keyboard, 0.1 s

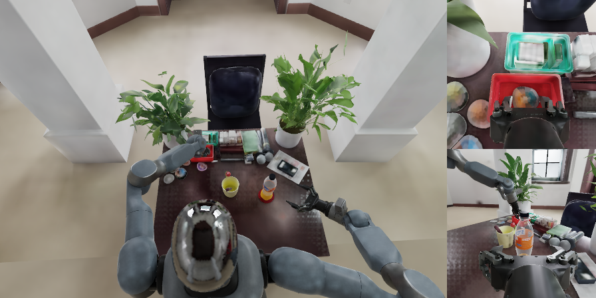R 305 1097 464, -75 34 57, 61 0 79, 102. L -153 1271 796, 0 92 38, 100 -1 2, 62. Camera 1299, -1 84 55, 100 2 0

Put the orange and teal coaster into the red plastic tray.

L> w1 z17
